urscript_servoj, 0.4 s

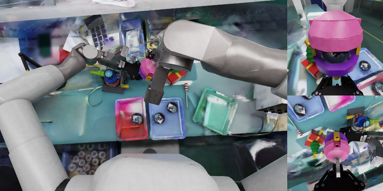R joints 144 21 -124 -105 25 -5 58, 414 -25 347, 40 11 -91, 24 95 22, 9. L joints -90 34 125 -70 -80 -26 -62, 425 17 178, -24 -90 -36, -97 26 0, 20. Camera 138 3 855, 27 4 -96, 1 -100 -4
servoj([2.5120, 0.3597, -2.1591, -1.8409, 0.4320, -0.0838, 1.0184]) # right
rq_move(222) # right
servoj([-1.5682, 0.5968, 2.1869, -1.2241, -1.3994, -0.4485, -1.0757]) # left
rq_move(183) # left

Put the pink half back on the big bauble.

servoj([2.5018, 0.3541, -2.1640, -1.8456, 0.4264, -0.0739, 1.0086]) # right
rq_move(255) # right
rq_move(255) # left
